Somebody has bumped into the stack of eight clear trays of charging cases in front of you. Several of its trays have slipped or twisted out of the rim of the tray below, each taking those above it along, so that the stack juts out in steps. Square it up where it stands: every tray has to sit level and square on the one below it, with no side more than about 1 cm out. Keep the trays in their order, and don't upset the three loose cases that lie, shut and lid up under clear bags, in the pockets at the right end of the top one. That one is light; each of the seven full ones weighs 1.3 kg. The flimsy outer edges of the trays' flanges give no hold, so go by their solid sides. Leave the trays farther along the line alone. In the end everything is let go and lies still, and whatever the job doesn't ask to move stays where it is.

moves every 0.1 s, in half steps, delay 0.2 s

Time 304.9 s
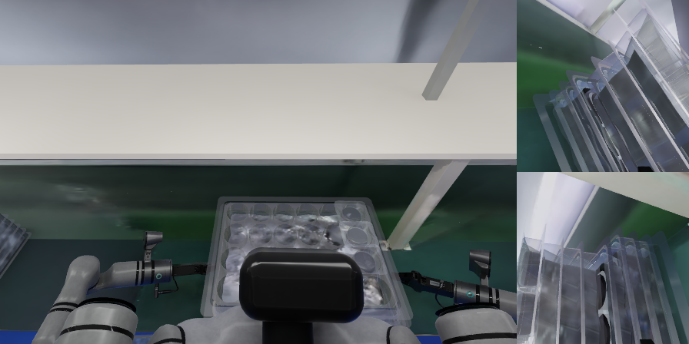C546 R593686323424545546548587493000e613629262 L472677328589539524546423455000e403633257

L528492485
L530492486
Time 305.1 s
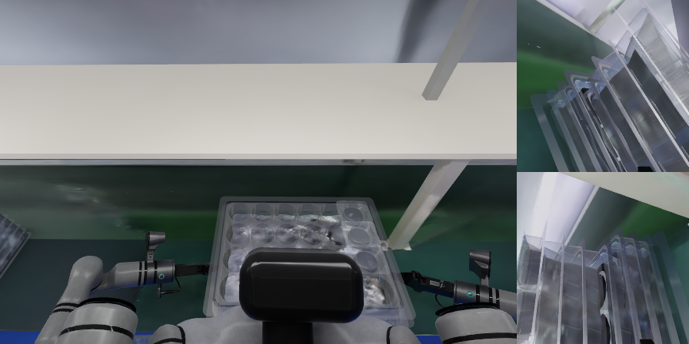C546 R593686323424545546548587493000e613629262 L474677328589539524546423455000e403634257

L530496486
L530496486499504496500
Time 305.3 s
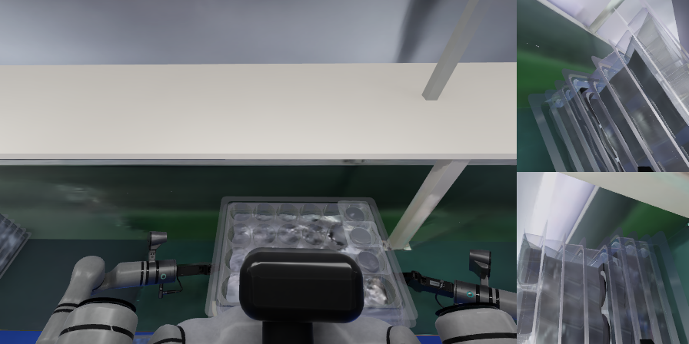C546 R593686323424545546548587493000e613629262 L475677328589540524546423455000e403634257

L530496486
L532494484499504496500
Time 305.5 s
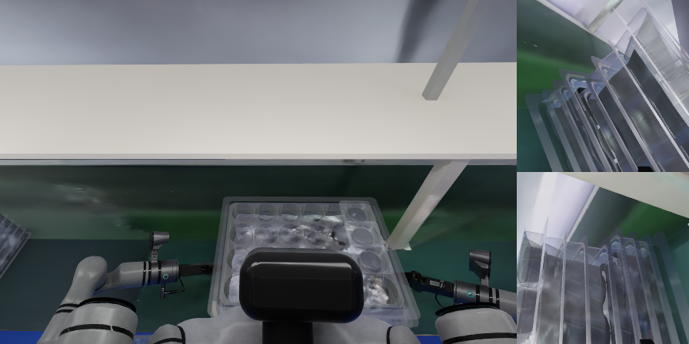C546 R593686323424545546548587493000e613629262 L476677328589540524547423456000e404634257

L534492482499506496500
L528492483499506496500
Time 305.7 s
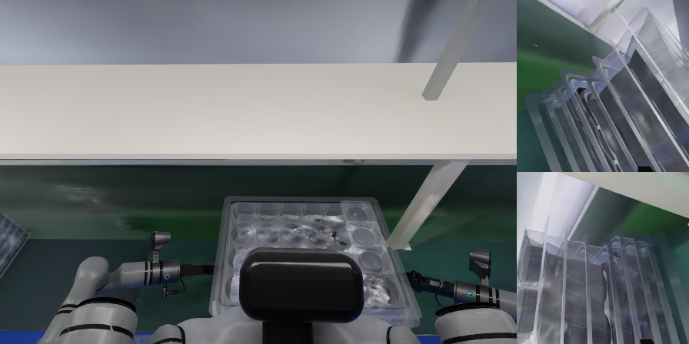C546 R593686323424545546548587493000e613629262 L477677328589540524547423456000e404635256

L524496485499504496500
L520496488
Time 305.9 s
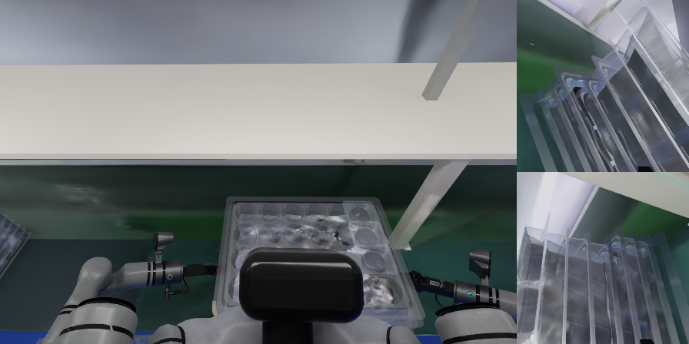C546 R593686323424545546548587493000e613629262 L479677327589540523546423456000e404635256

L513496492
L513496490
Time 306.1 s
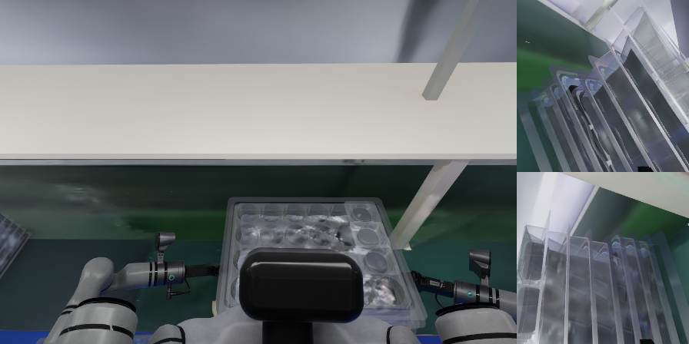C546 R593686323424545546548587493000e613629262 L480677327589539523546423456000e405635256

L513494490
L500500500500500500500
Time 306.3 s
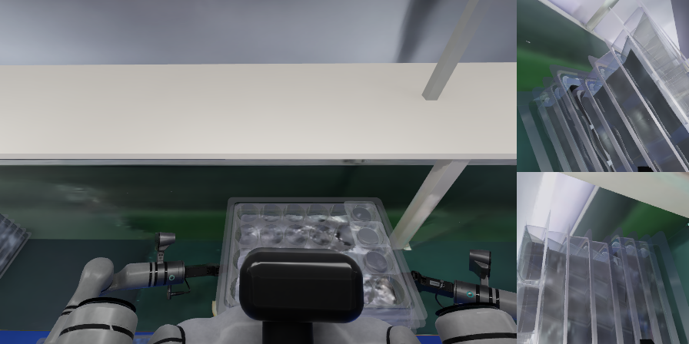C546 R593686323424545546548587493000e613629262 L480677327589539523546423456000e405635256

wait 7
R498500500 L498508498493496495500
L496516500487492492500
R498500502 L492522499481488490500
R498500502500498500500 L490524499477484487500
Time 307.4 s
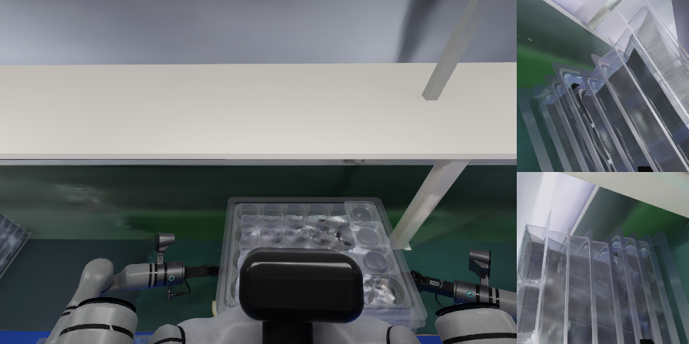C546 R593686323424546546548587493000e613629262 L479679327589538524544420460000e405636256

L492522499483488490500
R498498500 L494522499483488490500
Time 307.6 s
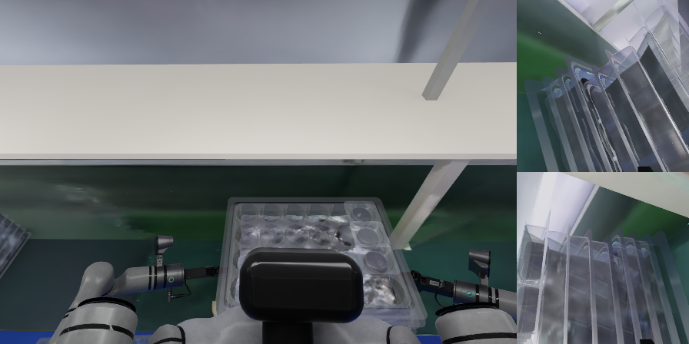C546 R592686323424546546548587493000e613629262 L478681327590536525543415469000e406637256

R496500500 L494524499479484487500
L496520498483488490500
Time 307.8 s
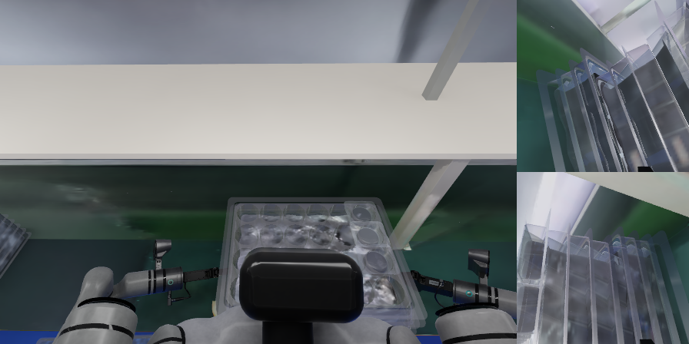C546 R592686323423546545548587494000e613629262 L478683327590534527541412475000e408638255

L502516498485490492500
R498498502 L508516499485490492500
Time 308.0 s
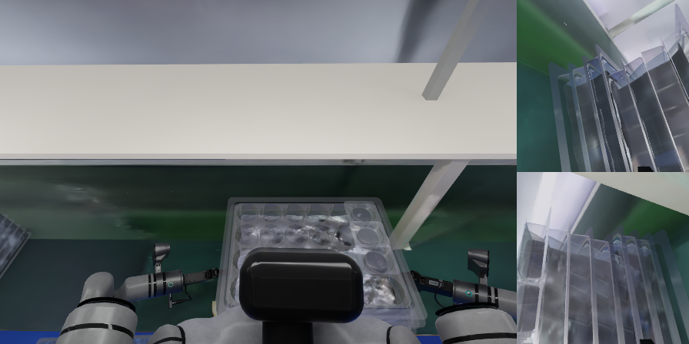C546 R592686323423546545548587494000e613629262 L478685326590532529537409484000e409639254

R492500501 L516512500491494495500
R484500502 L524506501
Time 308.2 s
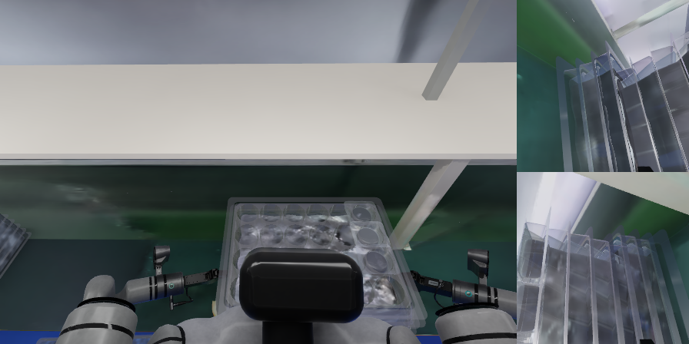C546 R592686323423546545548587493000e613629261 L479687326590531530535407489000e410640254

R482496500 L522500499
R484492498 L515498496
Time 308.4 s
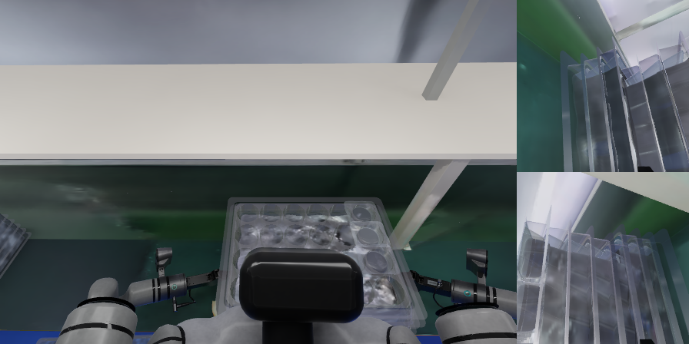C546 R590686323423546545548587493000e612630260 L481687327590530530535407490000e411640254

R488486501 L510488497
R487480504 L514476500
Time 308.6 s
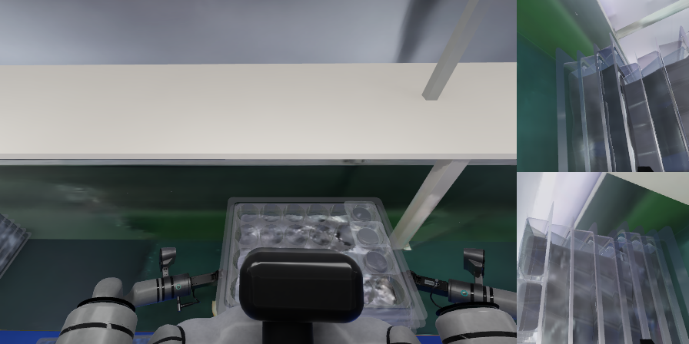C546 R589686323424546545549587493000e611631258 L482687326590531530535407490000e412640253

R483470510 L518464502
R480460514506498503500 L521452507
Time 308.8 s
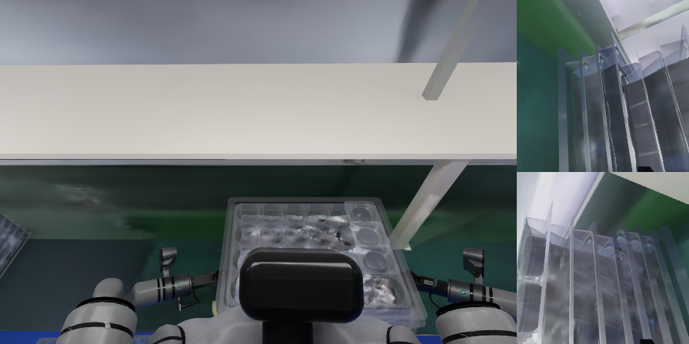C546 R589686323425548545550586491000e610631256 L482687326589533531537408492000e411640252

R477460521507496505500 L519454512505502493500
R475460525509494507500 L516454518505502489500
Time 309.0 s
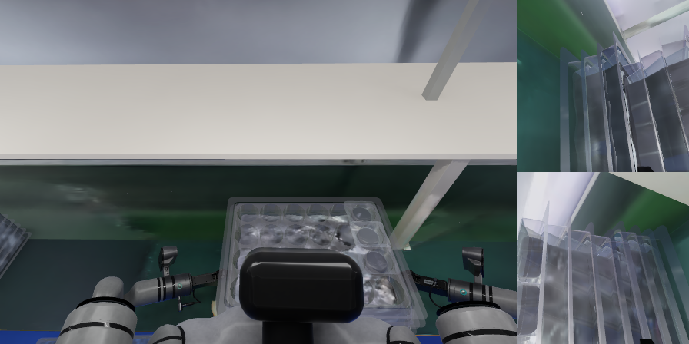C546 R589685323427551545552585488000e610631255 L482687327588537531540409493000e411639252

R472462531511494507500 L515454524505502489500
R470462531511494509500 L515454526505502489500
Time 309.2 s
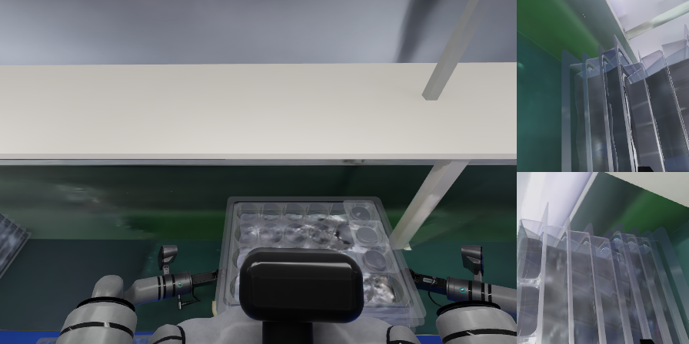C546 R589685325427551545552585488000e610632255 L481687328587537531541409493000e410639253

R468462530509494509500 L515454526506502487500
R468462530509494509500 L517454526504502486500
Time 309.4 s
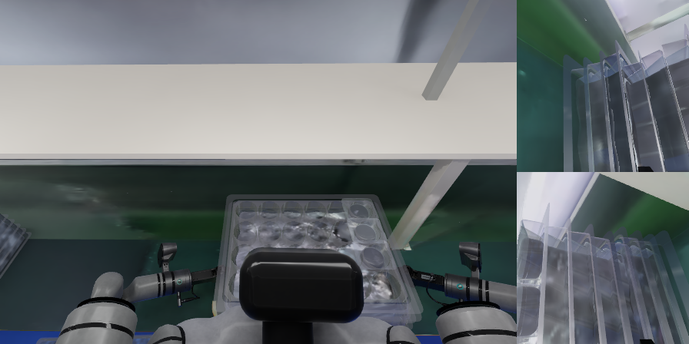C546 R588685327427551545552585489000e610632256 L481687330587538531542409493000e410639254

R468462532511494509500 L517454526504504486500
R468462532509494509500 L515454526506504487500
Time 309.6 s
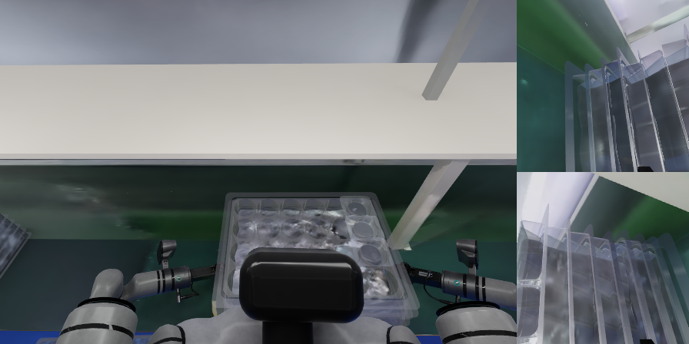C546 R587685329427551545552585489000e610632257 L480687333587537531541409493000e409640257

R468464528509494509500 L515456522506502487500
R471468523509494509500 L518458516504502486500
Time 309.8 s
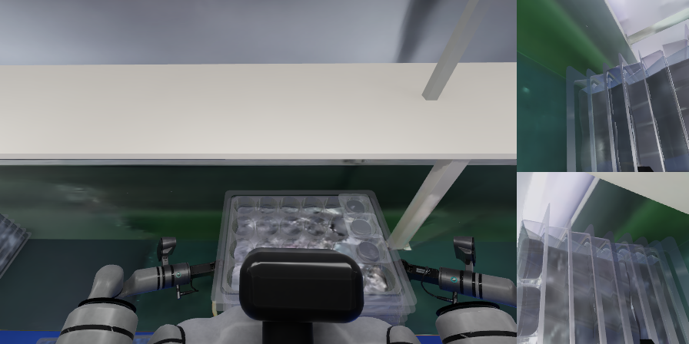C546 R587685331427551545552585488000e610632258 L479687334587537531541409493000e409640259

R476474515509494509500 L519464510504504486500
R479476509511494509500 L515472508506502487500
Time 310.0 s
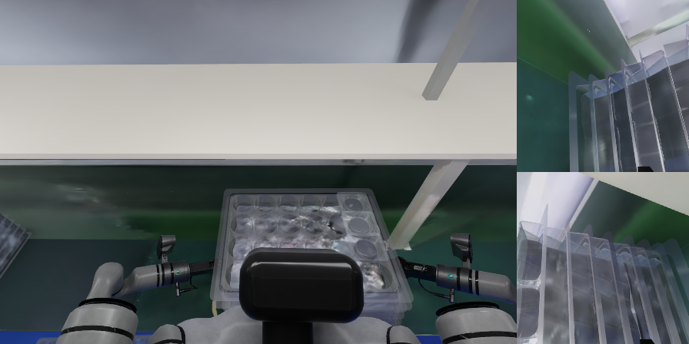C546 R586686332427551545552584488000e610633259 L479687335587537531541409493000e409640260

R481478508509494509500 L514476504505502489500
R483482506507496509500 L512482501503500490500
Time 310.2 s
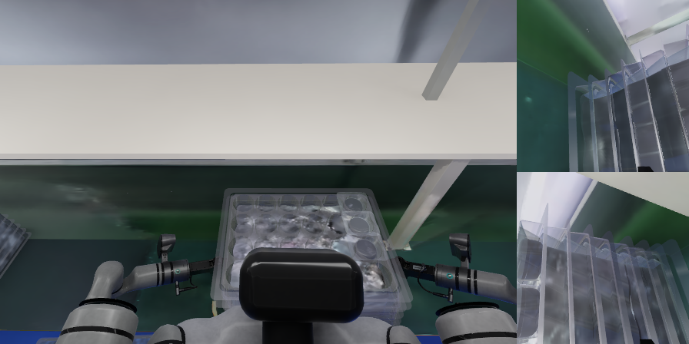C546 R586686332426551545552585490000e610633260 L479687336588536531540409492000e409640261

R485484504507496507500 L510486499503500492500
R486486502505496507500 L508490499501500492500
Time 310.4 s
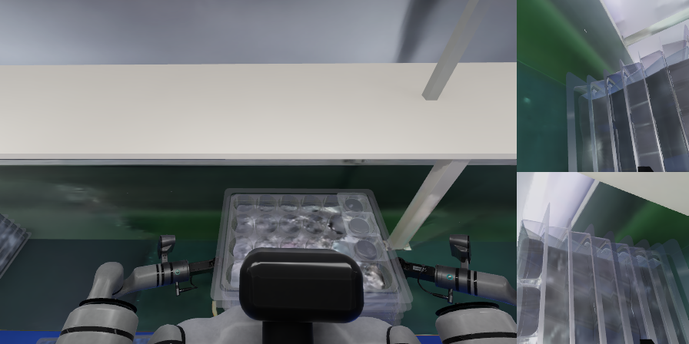C546 R586686332426549545551585491000e610633261 L479687336589534531538408491000e410640261

R490490501505496507500 L506492499501502494500
R492492501503496504500 L502496498
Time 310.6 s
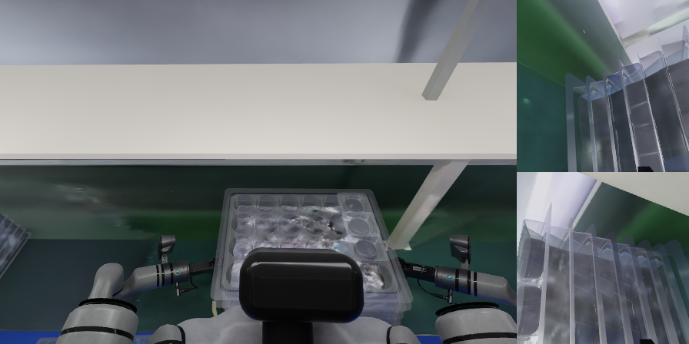C546 R586686332425548546550586492000e610633262 L479687336589533531537407491000e410641261

R496494500 L500498498
R498496500 L498500498
